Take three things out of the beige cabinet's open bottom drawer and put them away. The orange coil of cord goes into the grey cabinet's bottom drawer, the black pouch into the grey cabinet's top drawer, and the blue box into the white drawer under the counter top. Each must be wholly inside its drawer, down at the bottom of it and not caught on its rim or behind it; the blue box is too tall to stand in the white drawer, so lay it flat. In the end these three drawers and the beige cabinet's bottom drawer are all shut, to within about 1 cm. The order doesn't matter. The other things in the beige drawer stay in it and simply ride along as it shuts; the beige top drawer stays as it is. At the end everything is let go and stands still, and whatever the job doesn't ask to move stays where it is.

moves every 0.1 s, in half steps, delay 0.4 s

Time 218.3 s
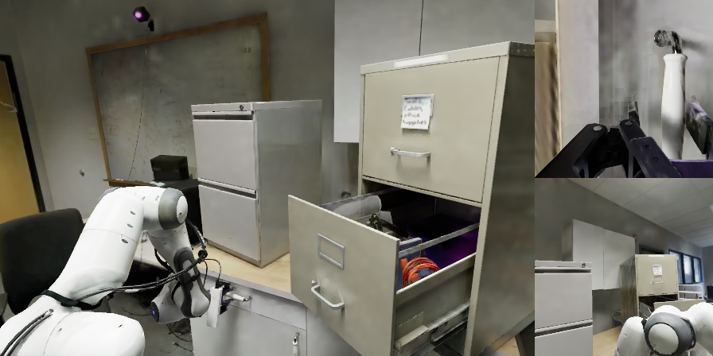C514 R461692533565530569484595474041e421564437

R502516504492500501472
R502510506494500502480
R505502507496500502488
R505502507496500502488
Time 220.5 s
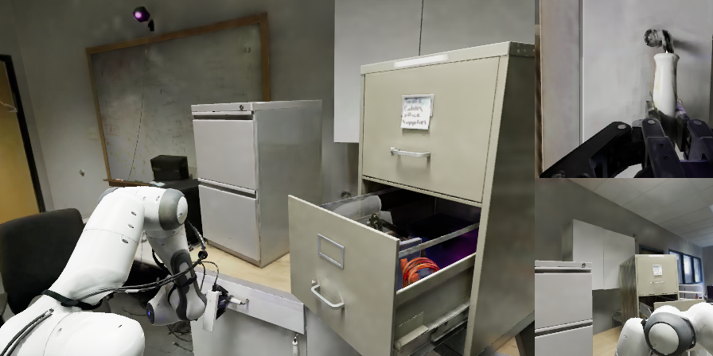C514 R458695527567534566483594470013e420563437

R411502345487510501490
R411502347487510501490
R411502347488510503490
R413502350488510503490
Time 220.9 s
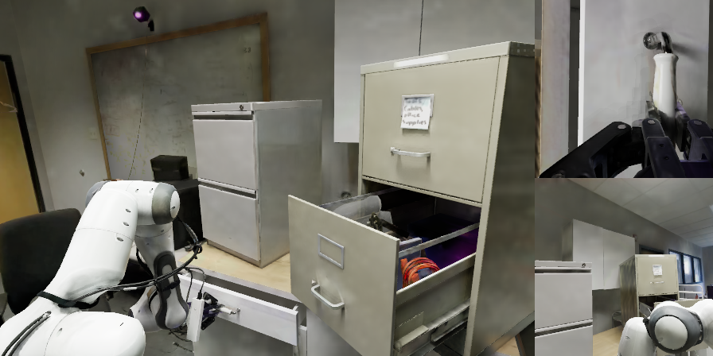C514 R450695512572535560482593467013e416559435

R414502352490510502490
R419502363491508504490
R423502374493508503490
R432502390493506503490
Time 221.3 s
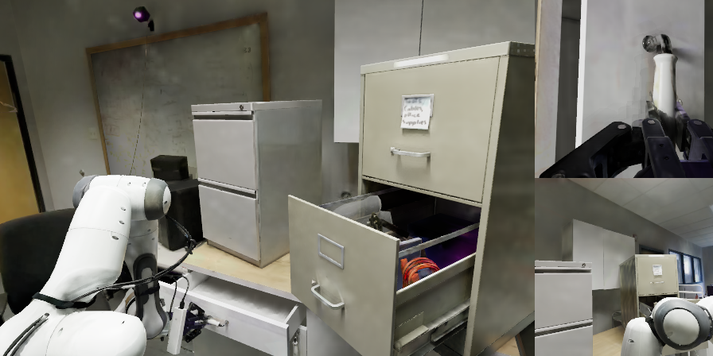C514 R441695496575538554481591464013e411555432

R440502402493506503490
R448502420495504504490
R455502432
R468502457
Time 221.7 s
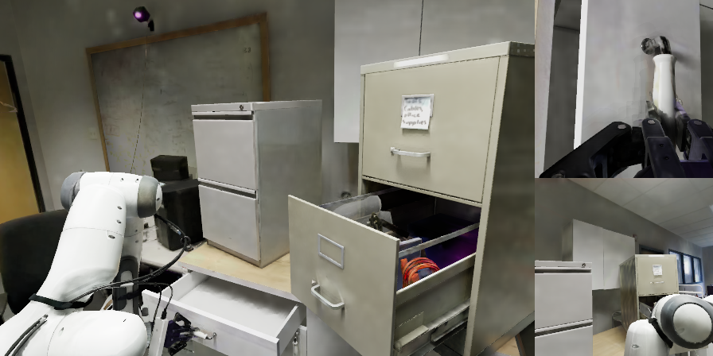C514 R433695481578539549479590461013e406553430

R478502475
R482502479
R482502479
R482502479
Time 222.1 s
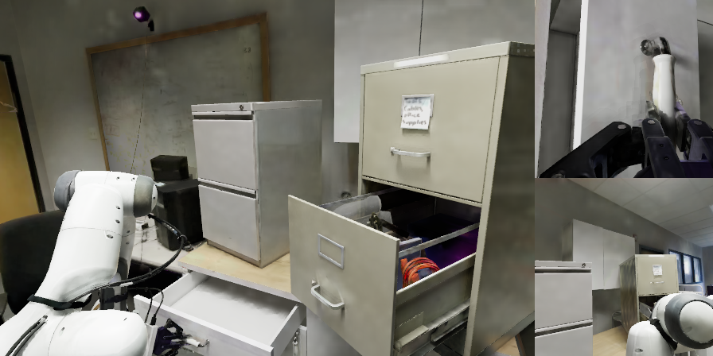C514 R429695474579540546478589460013e404552430

R482502479
R482502479
R482502479
R483502481
R483502481
R483502481
R483502481
R483502481
R483502481
R484502483
R484502483
R484502483
R484502483
R484502483499500503528
R484502483499500503528
R484502483499500503527
R496496486500502500519
R509492492501504497511
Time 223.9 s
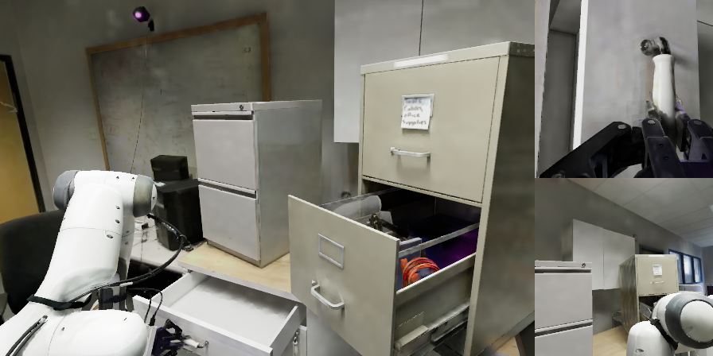C514 R428695473579540546478589459013e404552429

R521490498
R520490502
R519490505
R518490505
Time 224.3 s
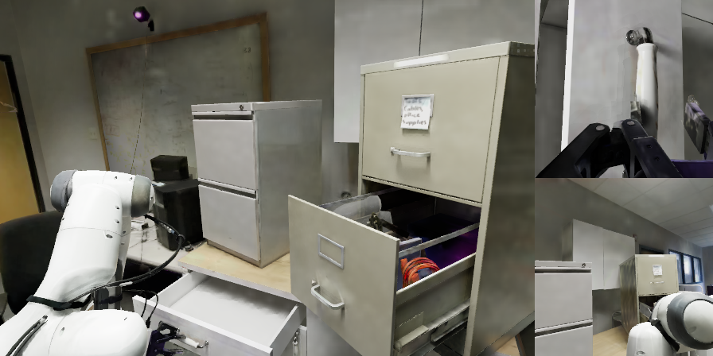C514 R424696471577543547476588458039e403551429

R511490504
R506492504
R501496502
R500498500
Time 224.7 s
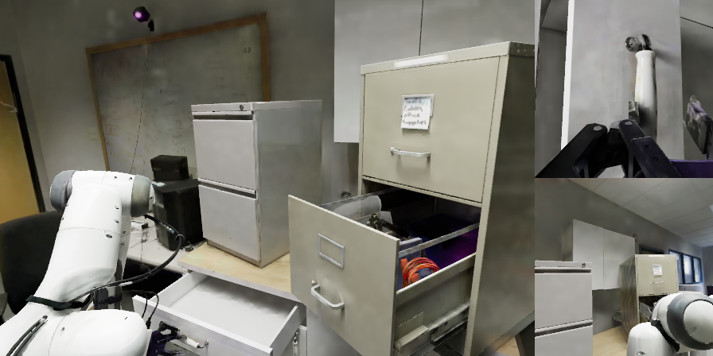C514 R425696471578543546476588458041e402551429

R485492491
R470486482
R461458465499506503500
R454434450501510506500
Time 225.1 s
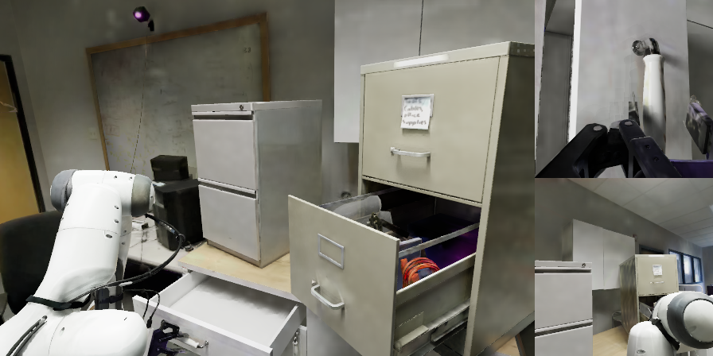C514 R426695471579542545477588459041e403551429

R492400442500524511500
R535376439502536514500
R569366437501546522500
R587362438500550526500
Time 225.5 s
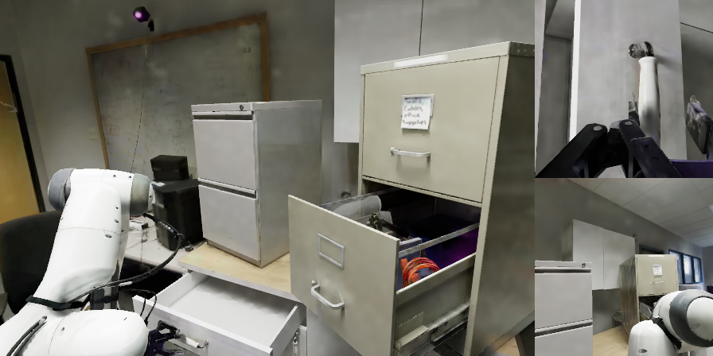C514 R424693468580543543474588460041e402549427

R591360439501548528500
R587358440504546529500
R585358444506544528495
R583358446508544529495
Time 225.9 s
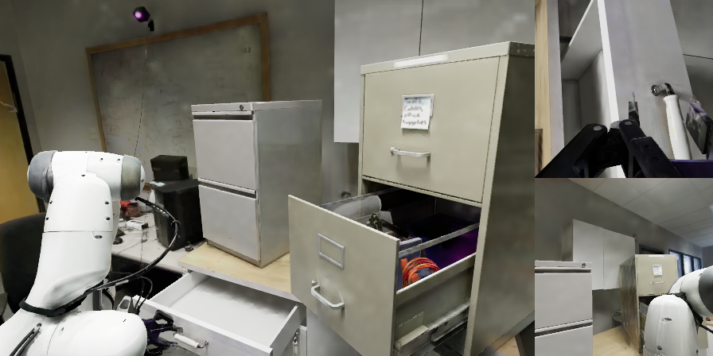C514 R428678459585546526462587468041e404536412

R587358454512542528500
R587360460515540529500
R590362467518538527500
R592362471517536525500
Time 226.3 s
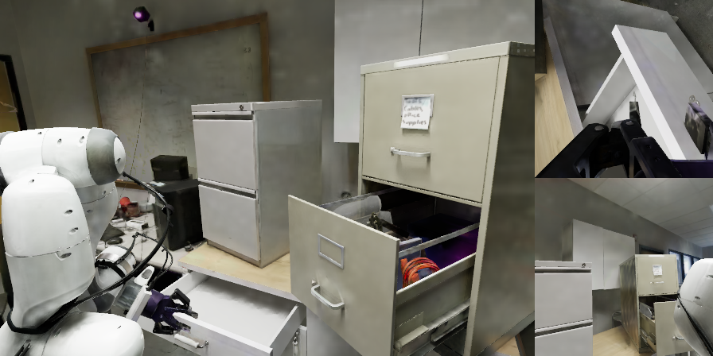C514 R443658449583556502445582483037e407523384

R594360476519536522500
R596356480520536520500
R599354487520538520500
R600354489520538520500
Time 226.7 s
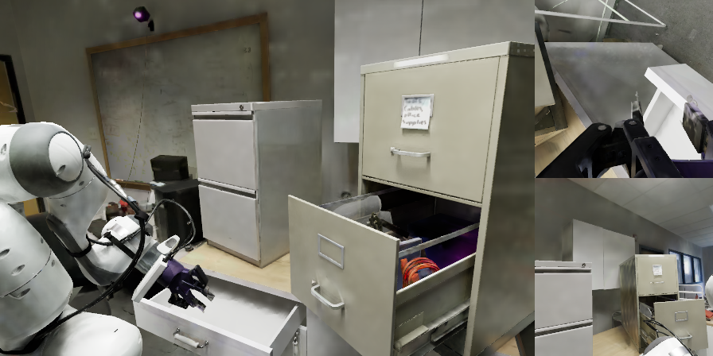C514 R457637443574566486434575505035e405521358

R603356492520538520500
R604356494517538519500
R607358495517538519496
R608358499517538519500
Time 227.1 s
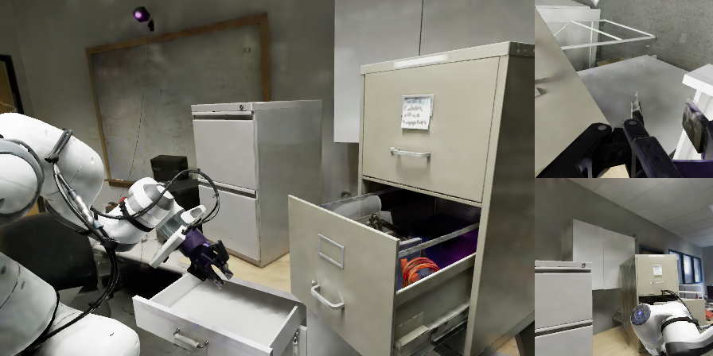C514 R472617438564574480431567528035e402523343

R610360502515538520500
R613362505516540521500
R617362508514540522500
R621362508514540522500
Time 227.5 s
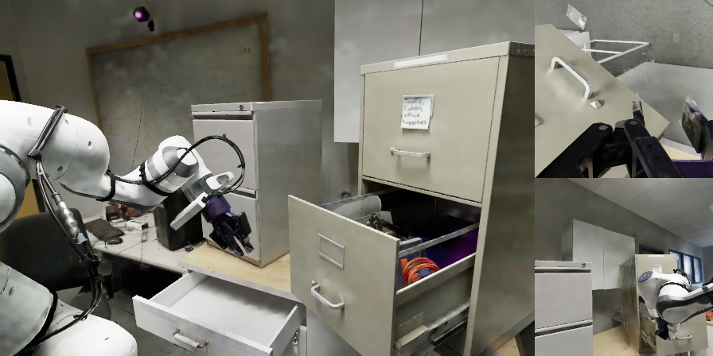C514 R484598434554581477433557547035e401524341

R625362511513540520500
R626362513513540520500
R636370511516536521500
R645380511521532524500
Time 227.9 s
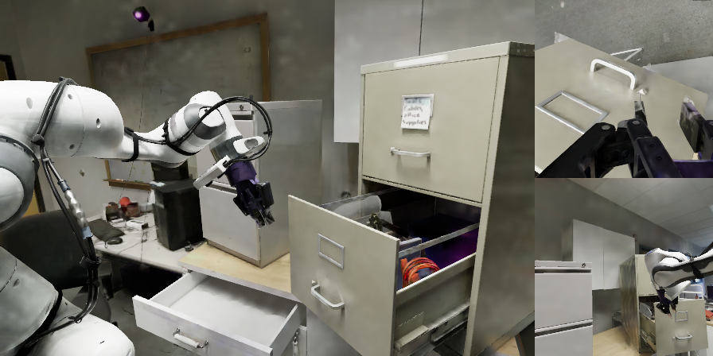C514 R500574430540589478442543569031e405522347

R662426506528514525500
R675468500534498522500
R659526499531488517500
R638562497527486512500
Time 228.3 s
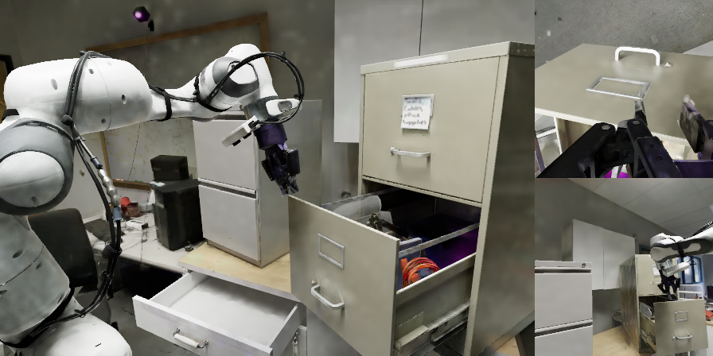C514 R515555427526595482455529584031e414520360

R596584506515488504500
R561590510509490500500
R532594512503492497500
R514594511501494497500
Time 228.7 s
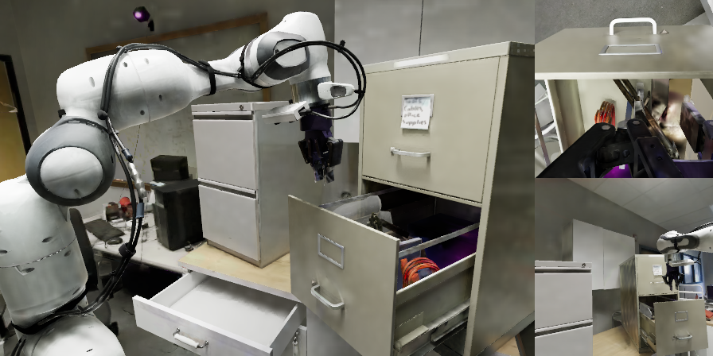C514 R533549425514599499455508589031e426521370

R504584505501494497500
R499572503500494496500
R499544503502494495500
R500524504499496494500
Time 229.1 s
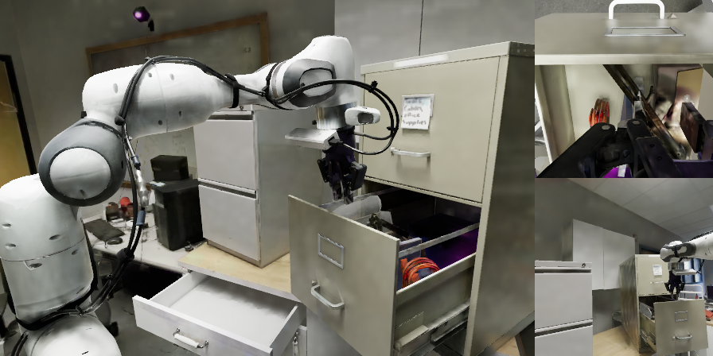C514 R544563424511599506452500588031e430522373

R503508503499496494500
R506502504499496494500
R511502504499496494500
R511504506498496494500
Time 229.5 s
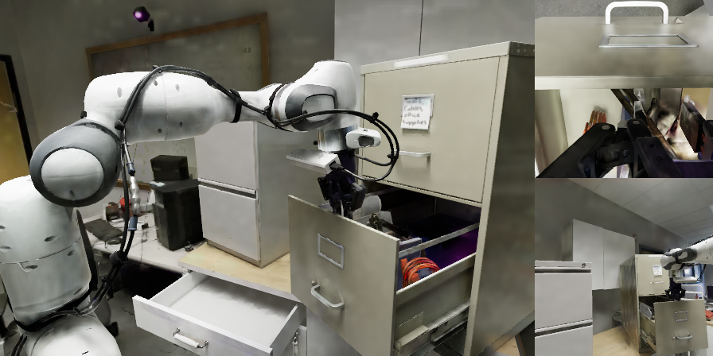C514 R543573424509599507452499588031e428522371

R511506504498496494500
R510504502496498495500
R508502499
R506500498
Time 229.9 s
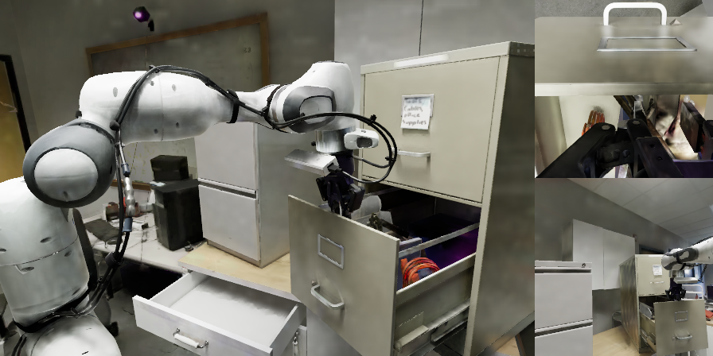C514 R543573424510599508451498587031e427521370

hold
hold
hold
hold
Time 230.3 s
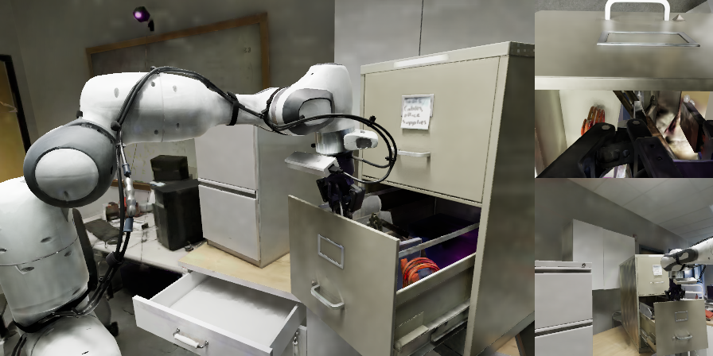C514 R543574425512599507450500587031e427521370

R491500495
R482500488
R469500483
R458500479
R451498478
R452498480
